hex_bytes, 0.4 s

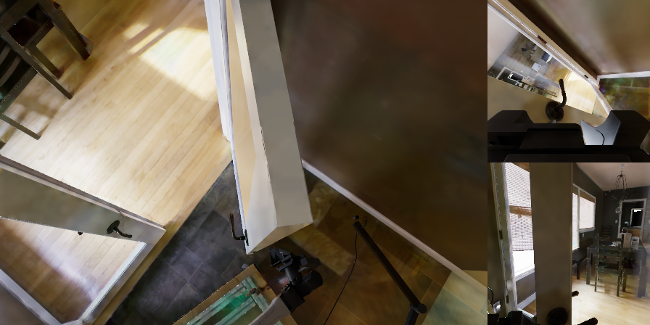R 137 1453 33, -27 33 90, 69 72 -6, 55. Camera 1663, 1 96 26, 100 -1 0

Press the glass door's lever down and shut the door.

8148098268287F681243C
